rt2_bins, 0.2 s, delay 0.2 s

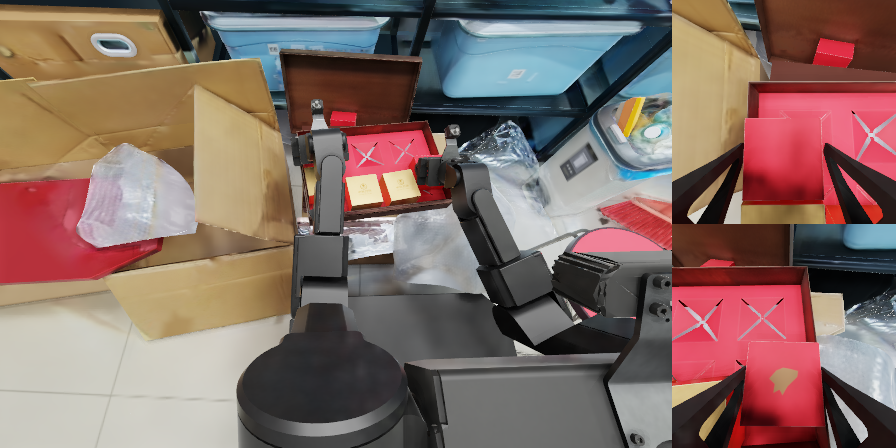R 498 -81 433, 64 12 -76, 10 -99 -7, 80. L 533 223 456, 50 14 -85, 16 -99 -7, 88. Camera 69 194 1091, 38 -2 -93, -2 -100 2

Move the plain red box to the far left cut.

0 128 128 128 128 128 128 58 128 128 129 128 127 128 52
